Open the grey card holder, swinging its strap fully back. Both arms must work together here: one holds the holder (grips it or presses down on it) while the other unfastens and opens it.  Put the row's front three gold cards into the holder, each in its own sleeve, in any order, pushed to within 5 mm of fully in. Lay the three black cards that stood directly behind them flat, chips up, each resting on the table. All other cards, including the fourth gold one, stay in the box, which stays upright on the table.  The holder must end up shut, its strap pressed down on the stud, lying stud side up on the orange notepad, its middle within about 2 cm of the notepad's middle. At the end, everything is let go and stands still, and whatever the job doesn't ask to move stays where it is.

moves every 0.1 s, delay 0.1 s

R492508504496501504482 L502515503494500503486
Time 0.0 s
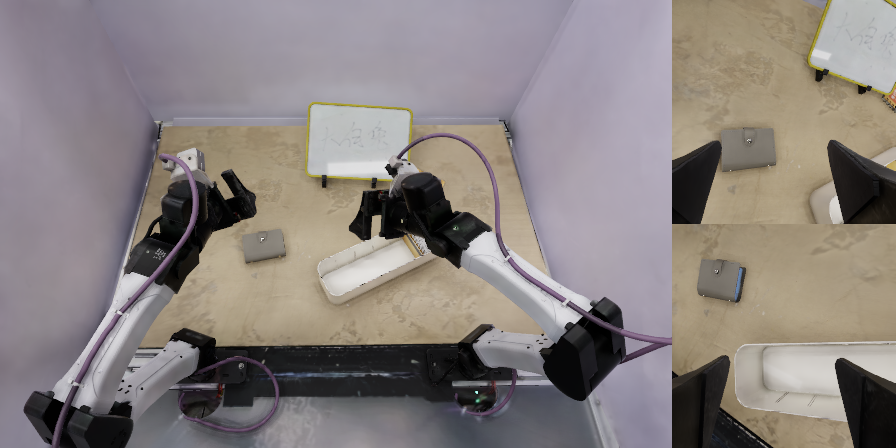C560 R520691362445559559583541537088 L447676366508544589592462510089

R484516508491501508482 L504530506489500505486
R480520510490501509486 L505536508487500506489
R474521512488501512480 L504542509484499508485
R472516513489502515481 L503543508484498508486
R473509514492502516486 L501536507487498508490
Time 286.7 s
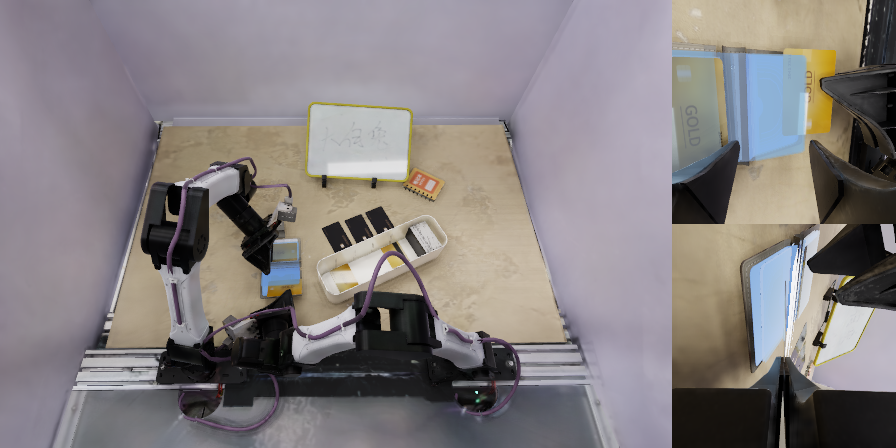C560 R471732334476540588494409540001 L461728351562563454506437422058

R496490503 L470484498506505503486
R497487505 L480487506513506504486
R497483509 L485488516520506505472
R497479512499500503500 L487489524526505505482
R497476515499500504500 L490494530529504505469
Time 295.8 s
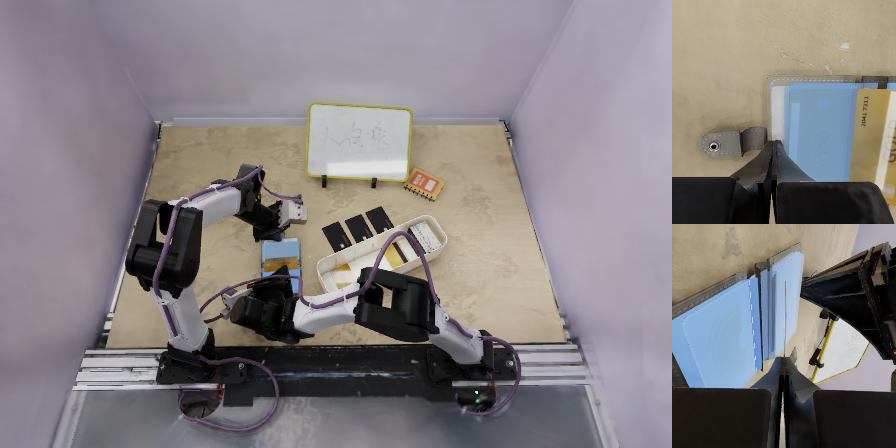C560 R468730350475545586494411545001 L466737374556583504509498400000

R500511501
R500511501
R500511501
R500511501
R500510500
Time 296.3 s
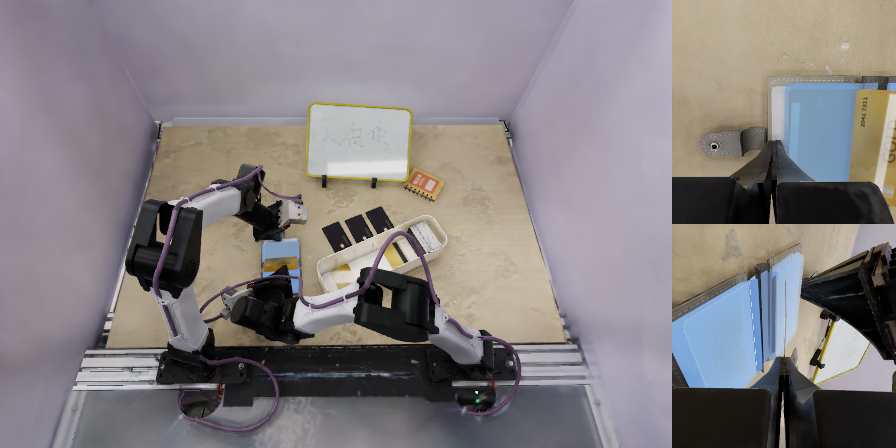C560 R468731350475544586495411545001 L466737374556583504509498400000

R500507500
R500505500
R500504499
R500504499
R500504499
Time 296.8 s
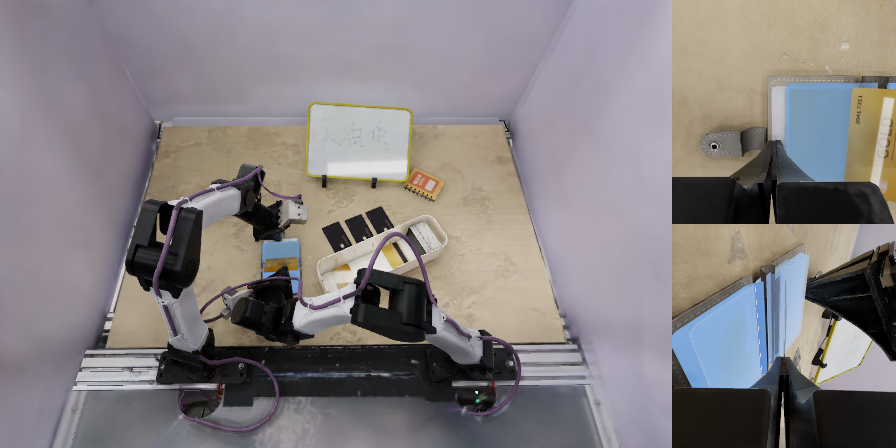C560 R468732350475543587496410544001 L466737374556583504509498400000

R500503499
R500503499
R500503499
R500503499
R500503499
R500503499
R500503499
R500503499
R500503499
R500503499
R500502500
R500503499
R500502500
R500498499
R501494498
R501489498
R501484497
R501484497
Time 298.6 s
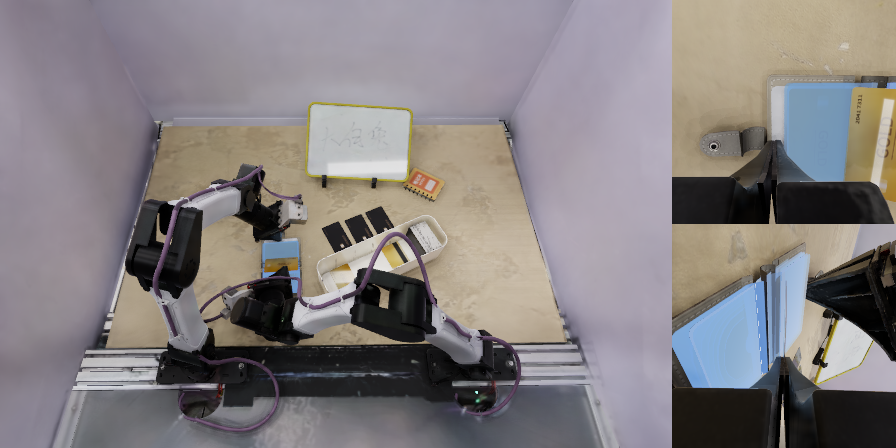C560 R468732350476544586496410544001 L466737374556583504509498400000

R501485497
R501485498
R501486498
R501486498
R500485498
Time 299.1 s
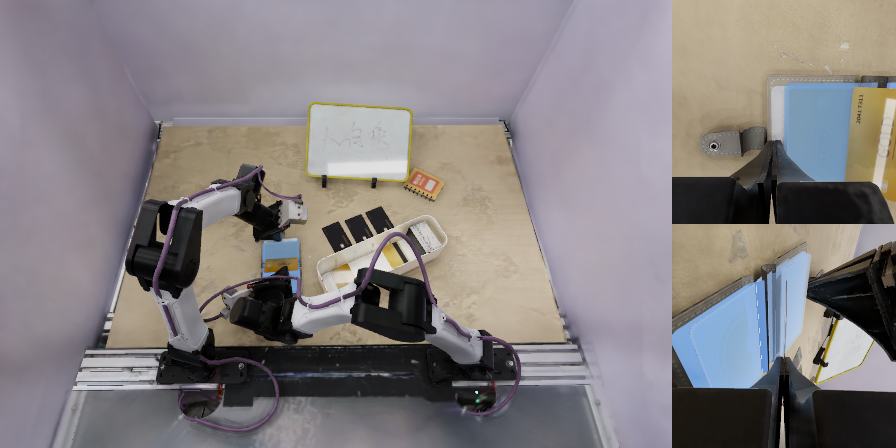C560 R468732350476545586496411545001 L466737374556583504509498400000

R501486499
R500487500
R499487501
R497488502502501504500
R496488502502501505500
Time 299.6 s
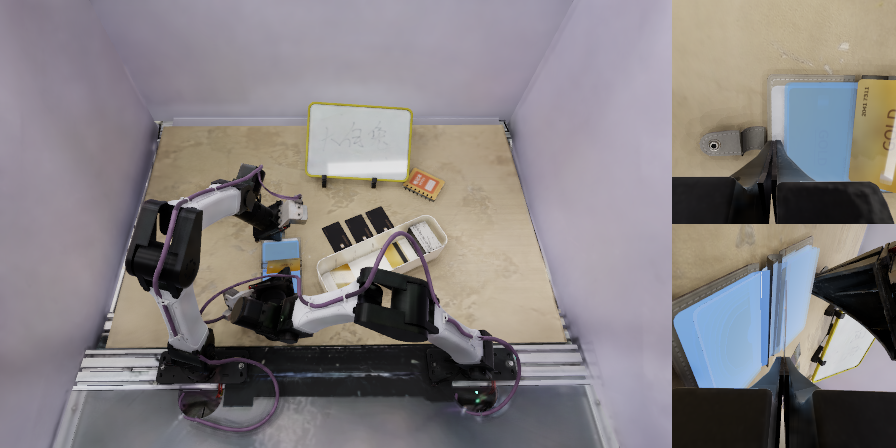C560 R469732349477548585491412547001 L466737374556583504509498400000

R496488502502501505500
R496490502502501504500
R496493502502501504500
R497497502502501503500
R498498502
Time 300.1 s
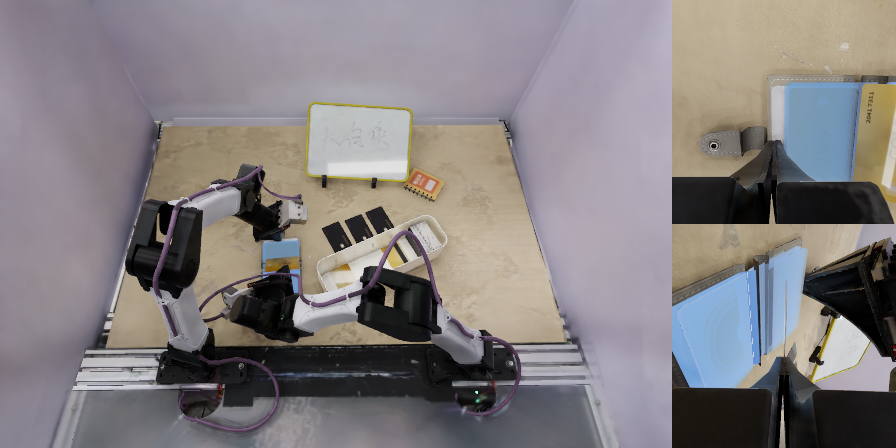C560 R469729350476546585494412546001 L466736374556583504509498400000

R499498501
hold
hold
hold
hold
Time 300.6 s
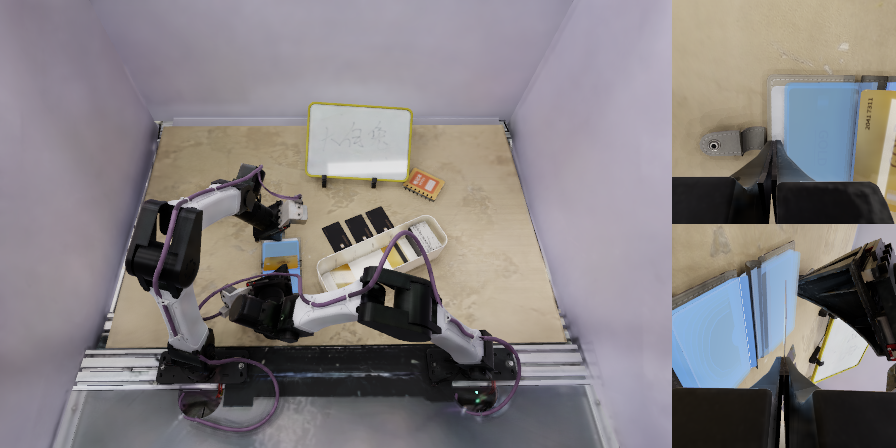C560 R468728350475545586496411545001 L466736374556583504509498400000

hold
R500502500
R500502500
R500502500
R499504503
R498505505
R498508504
R497510502
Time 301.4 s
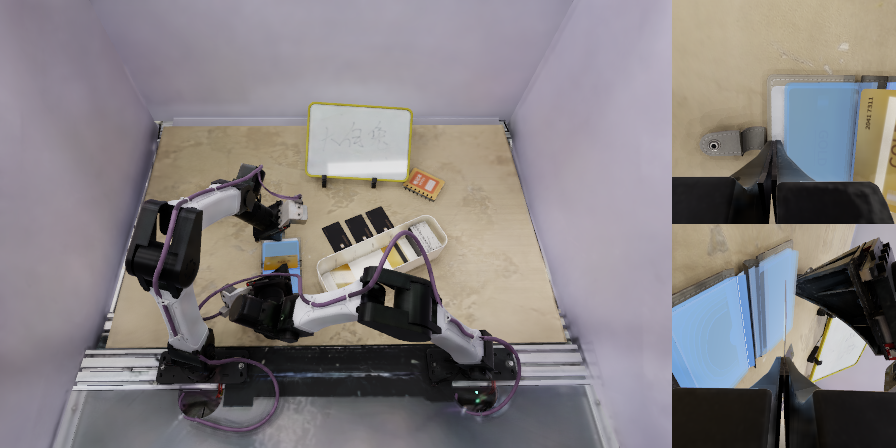C560 R468728350475544586495411545001 L466736374556583504509498400000

R498513502
R499516502
R499519501
R500522501
R501522501499500497500
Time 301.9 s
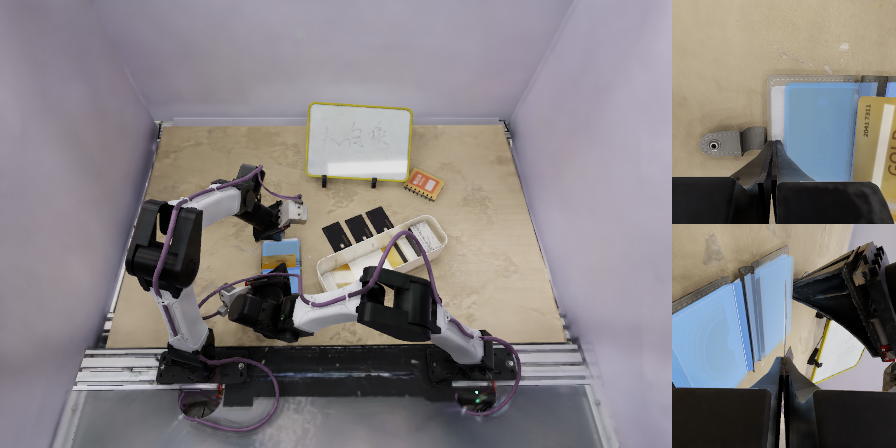C560 R467728350474543586497410544001 L466736374556583504509498400000

R502519501499500497500
R502516501499500497500
R502514501
R502514501
R502514501
R502513501
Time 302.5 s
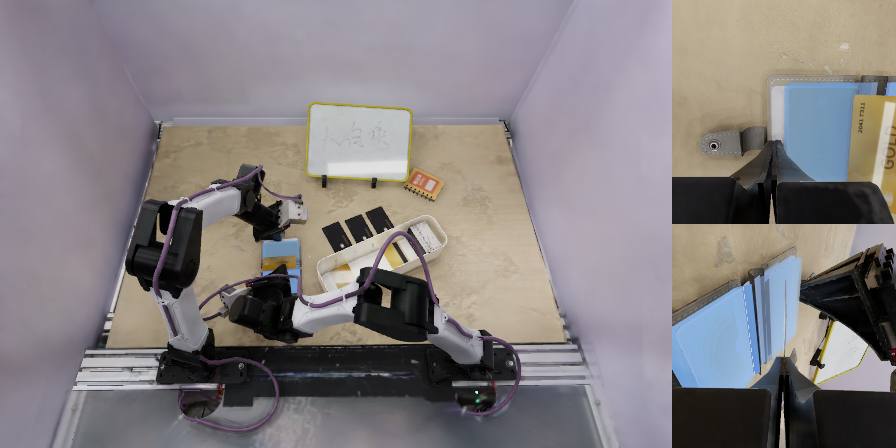C560 R467731350475544586496410544001 L466736374556583504509498400000

R501509501
R500504500
R500504499
R500504500
R500504500
R500503500
R500503499
R500503499
R500503499
R500503499
R500503499
R500503499
R500503499
R500503499
R500503499
R500503499
R500503499
R500502500
R500502501
R500503503499501500500
R500502505
R500502506
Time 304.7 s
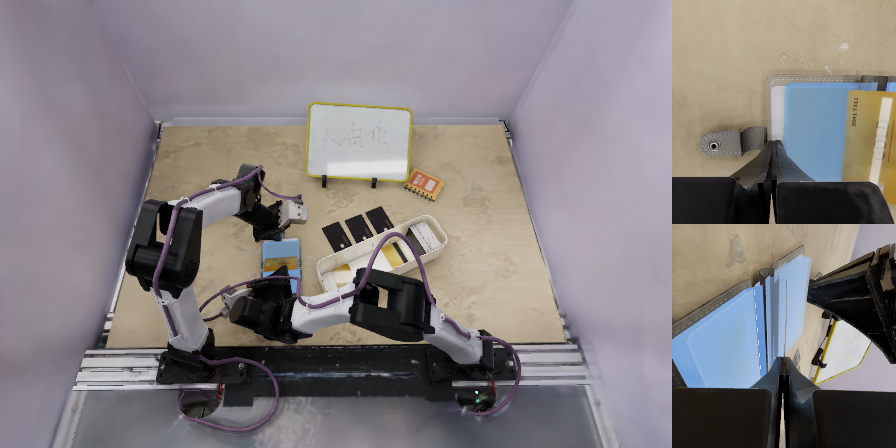C560 R467732351476543587496410544001 L466736374556583504509498400000

R501502508
R501502509500501499500
R501502510502501499500
R502502511503500499500
R502502510504500500500
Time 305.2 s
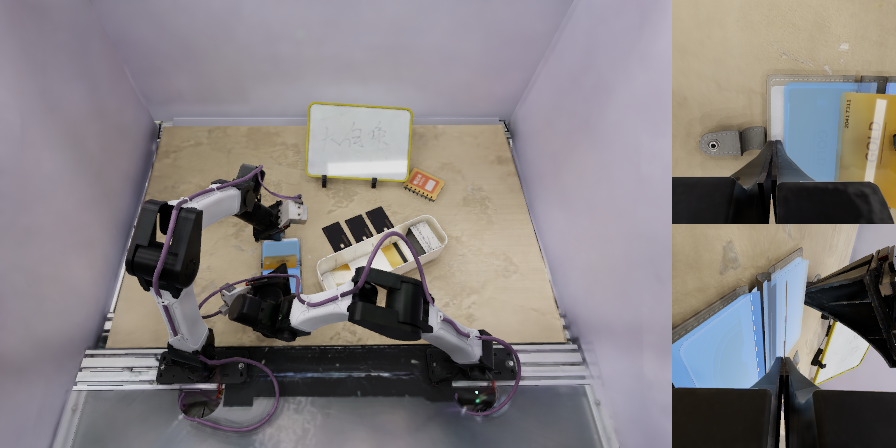C560 R467732352477543587496410543001 L466736374556583504509498400000

R502502510505500500500
R503501509506500500500
R503501509506500499500
R504499509505500499500
R504498510503500500500
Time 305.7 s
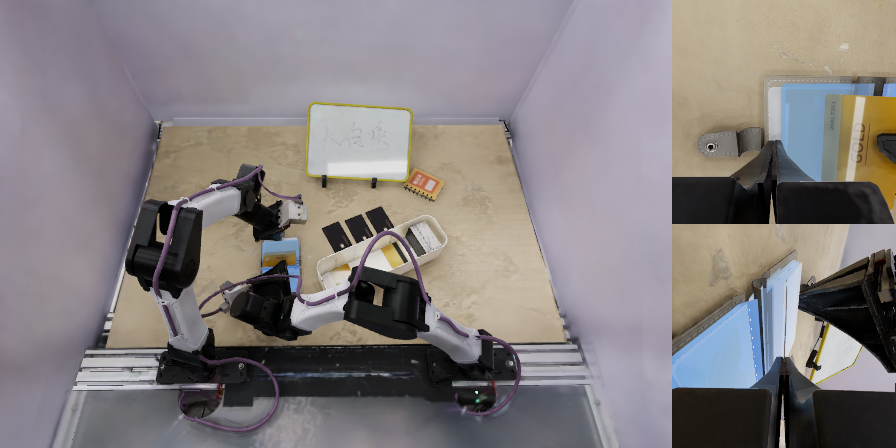C560 R466733355477539589496408539001 L466736374556583504509498400000

R504498510
R504497509
R504497509
R504496508
R504496506
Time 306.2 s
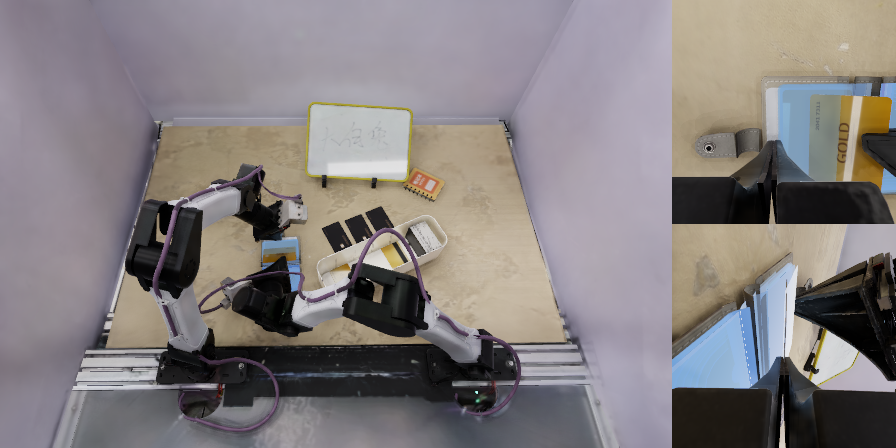C560 R466733358476538589496408538001 L466736374556582504509498400000

R504497505
R504497503
R504497503
R504497502
R504497502
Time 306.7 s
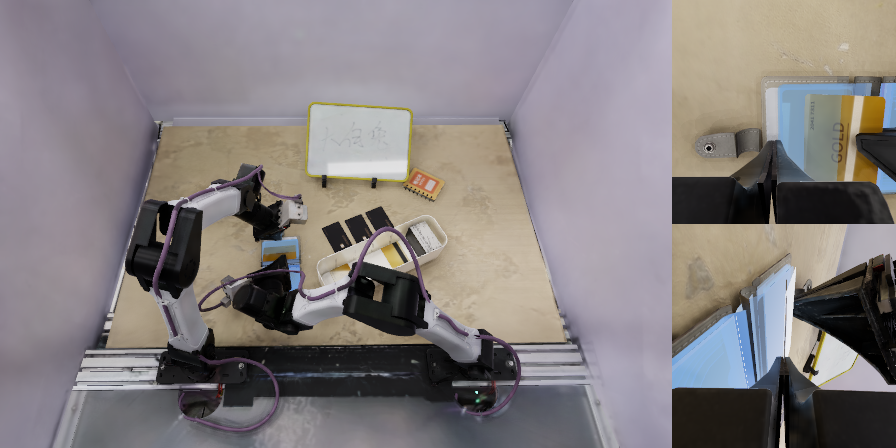C560 R466732358476538589496408538001 L466736374556582504509498400000

R504497502
R503497502
R503497502
R503497501
R503497501
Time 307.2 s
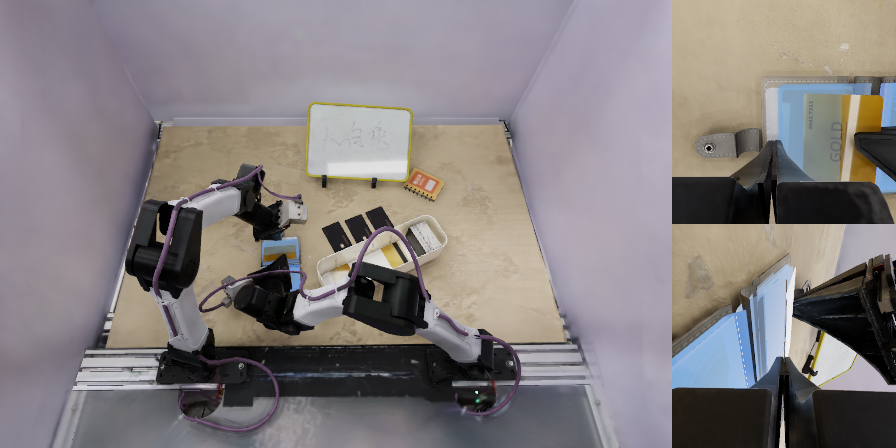C560 R466733359475537589496407538001 L466736374556582504509498400000

R503497500
R503497500
R502497500 L496491503498500500500
R502497500 L492482506496499500500
R502497500 L486472498490500499500
R502497500 L479469487485500499500
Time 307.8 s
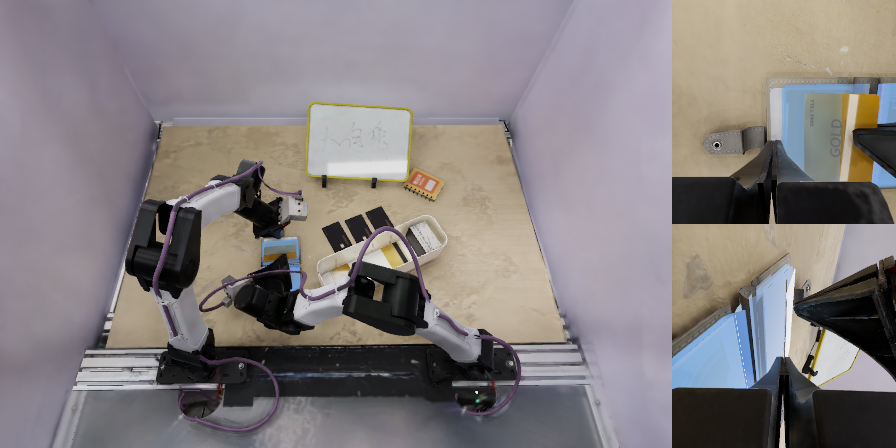C560 R466733359475537589496407538001 L467731376557582504510498400000

R502497500 L479480479484500500500
R502497500 L479490463481501500500
R502497500 L482497452480502499500
R501497500 L484498453482502499500
R500497500 L488499450486502499500
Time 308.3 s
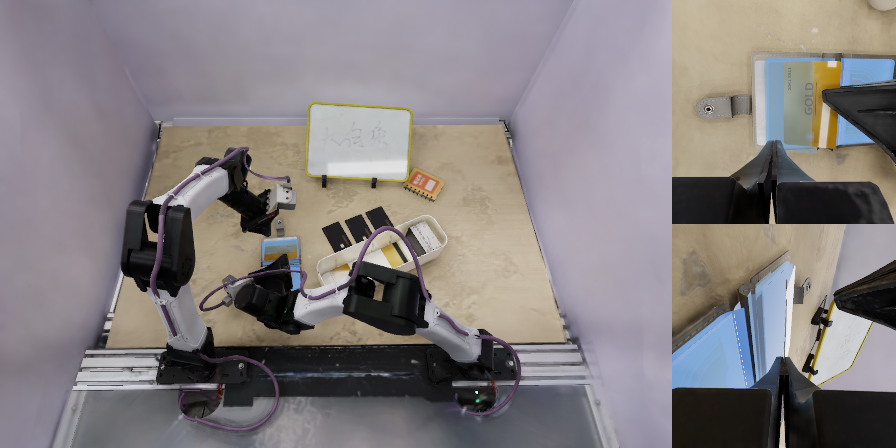C560 R467733359476538590496408538001 L460724369558581491511481402000

R500497499 L493502446489502499500
R500497500 L497505443490502499500
R500497500 L500511457493501499500
R499498500 L504516473495501499500
R499498500 L506522486496501499500
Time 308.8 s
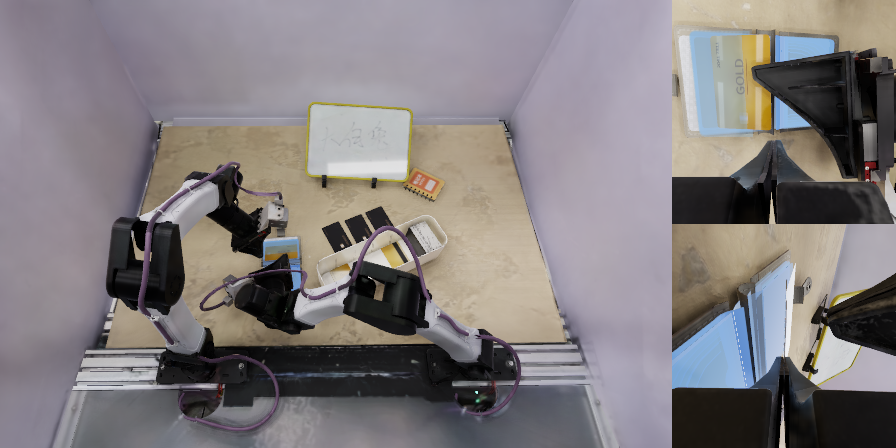C560 R467733359476538589496408538001 L458724354558580484510474404000

R499498500 L509524493497501500500
R499498500 L507522496497500500500
R499498500 L504521496496499500500
R499498500 L501519496495499500500
R499498500 L500517496494499500500
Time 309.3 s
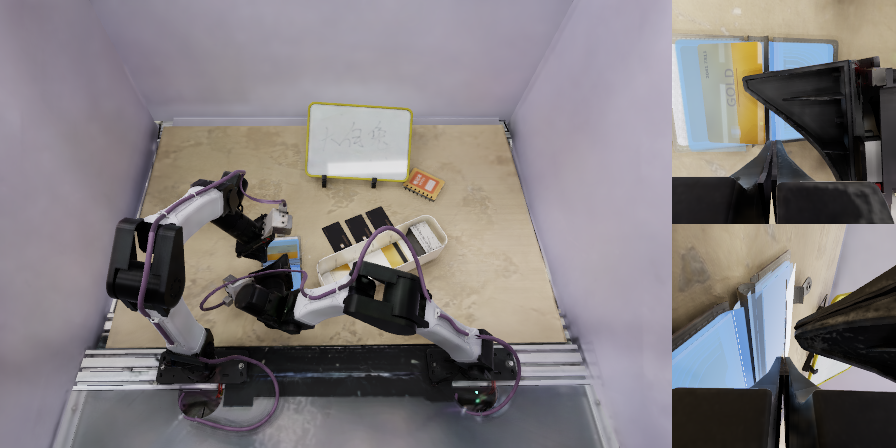C560 R467733359476538589496408538001 L460728354558580485509476403000

R498500499500499500514 L500515494494499500500
R498502498499499499510 L500513493494500500500
R498500496499499499508 L500512493494500500500
R495497494 L500512493494500500500
R494493490500499503500 L500512493494500500500
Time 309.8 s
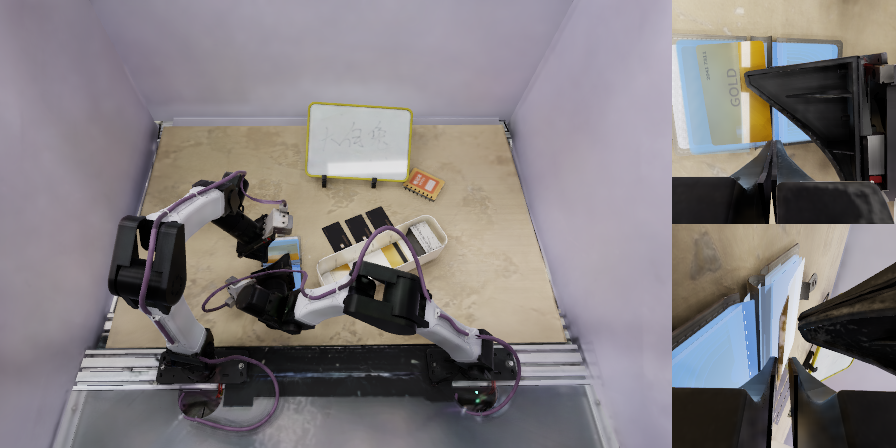C560 R469734359478540589492408539011 L460729354559580485509475404000

R493490486501499505500 L500510494495500501500
R494486481501499506500 L500506495497500500500
R493482474501499506500 L500502496
R498470471501499507500 L499496496
R505461471501500507500 L500489495
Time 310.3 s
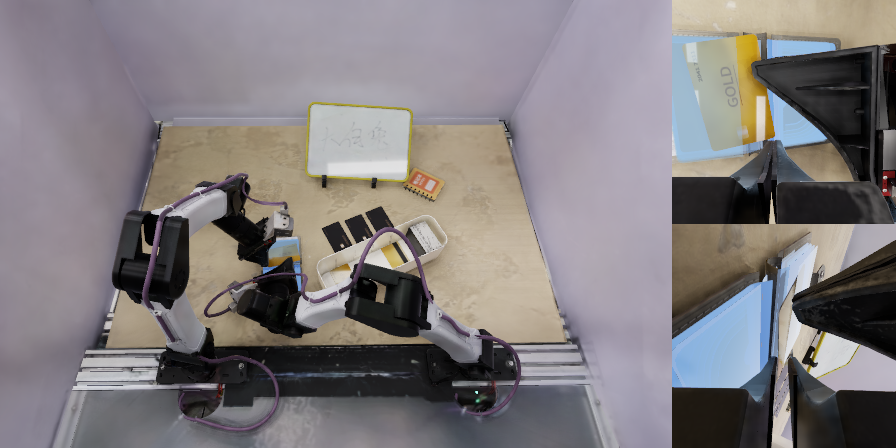C560 R470733354478541589489409540010 L460731353559579481509471405000

R507465480502501507500 L500488497
R513464484497506511500 L505482507507500501525
R517466484492510514500 L510476518515500501525
R515476485492509512500 L510476519516499501522
R519473485489511514500 L513483527519500502532
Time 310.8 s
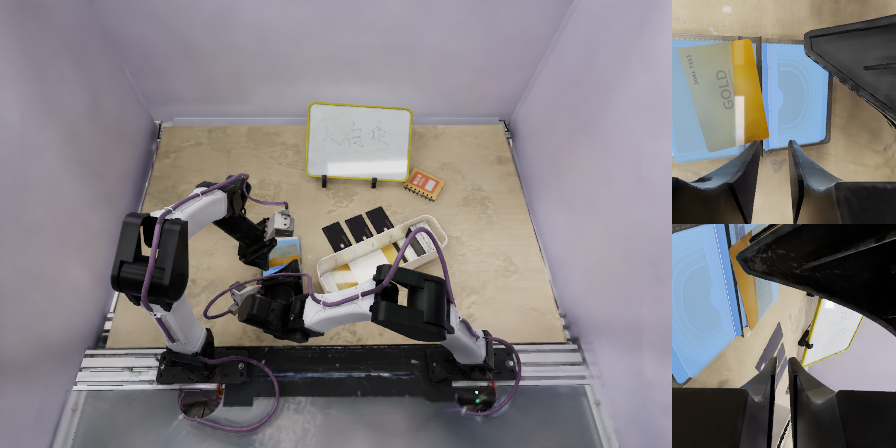C560 R478721349482543588498410544010 L463728353559579484508475404025

R520472485488512516500 L512493532521499503530
R513478486489510514500 L508498528517498504523
R515475489487511517500 L508500528516498504527
R519474491485512518500 L507498529516497504525
R515481493487510515500 L505497526514498504519
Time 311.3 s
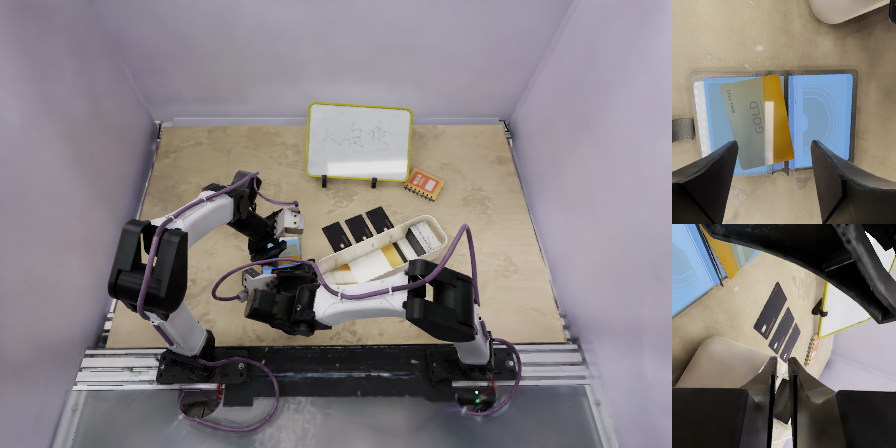C560 R487714346488550586512415551010 L467728359559580494508487401070

R520480496486511517512 L503498520511498504510
R522480498485513518512 L501500516508498504508
R516487497487510515510 L498500514506498503506
R521487499486511516510 L497500511505498503500
R524489500485511516510 L497500509504498503500
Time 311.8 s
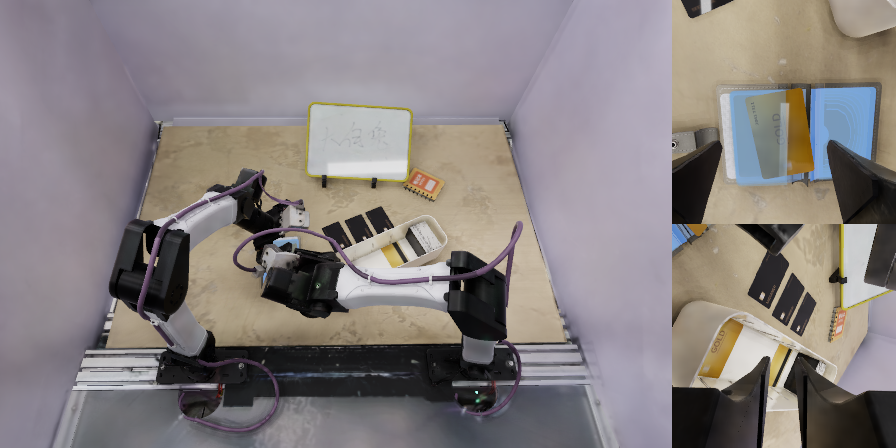C560 R499705347493561579534427559024 L470728363559581500508494400088

R518494499487509513507 L496500509504498504500
R524495502485510514510 L496500508504498504500
R525498502484511514509 L496500508504499504500
R518502500486508512507 L497500507504499503500
R522501503485509513510 L498499506503499502500
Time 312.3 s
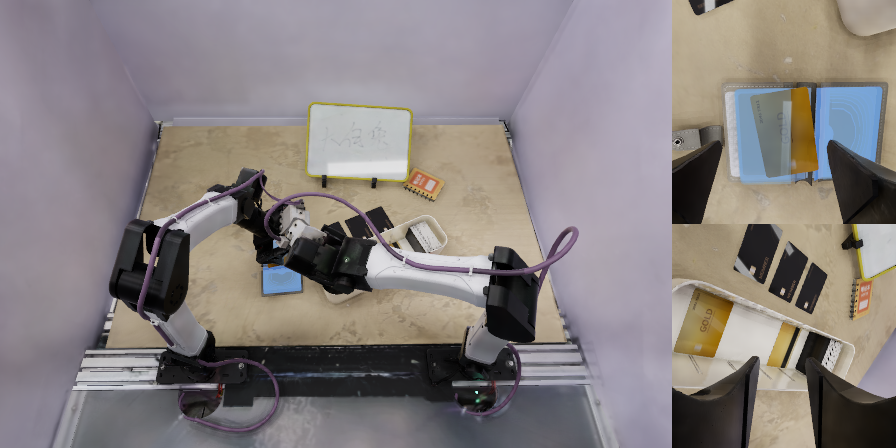C560 R512701351497571570553441561040 L469728364557582502509496401088

R523502504484509515510 L499499504
R516504502486507512507 L499499502
R519504505486509514510
R518505507485509515509
R511507504487506513507
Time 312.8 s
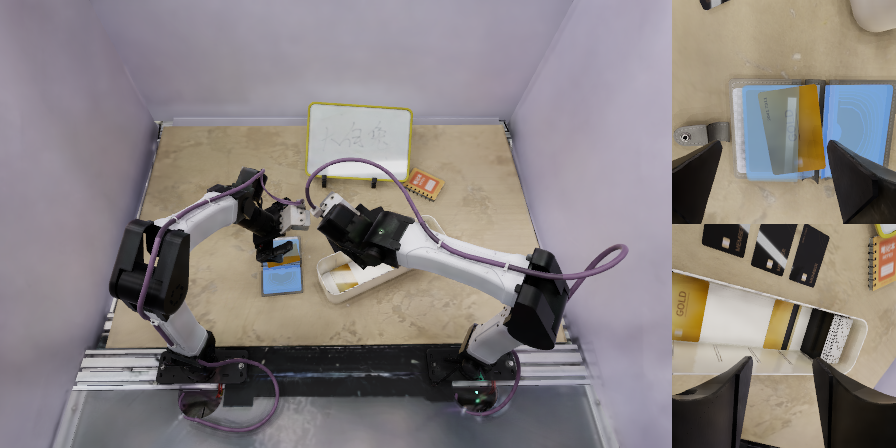C560 R524701355497580560568457560057 L469729365556583504510498401088

R516508508486508515507
R516509509485508516506
R509509506487505514505
R512512511487507515500
R510516511487506516500
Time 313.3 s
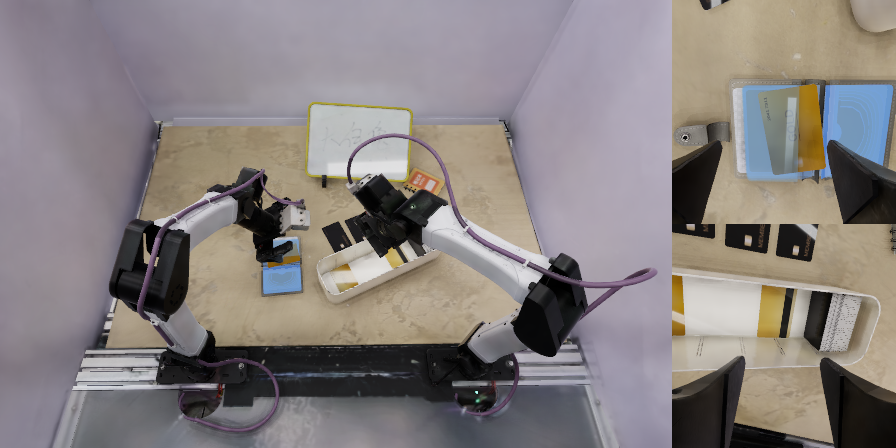C560 R537703360497587549582474551063 L469729365556583504510498401088

R504515508489503514500
R502522511489505516500
R495529511489505518500
R489526509491503516500
R488532511495501512500
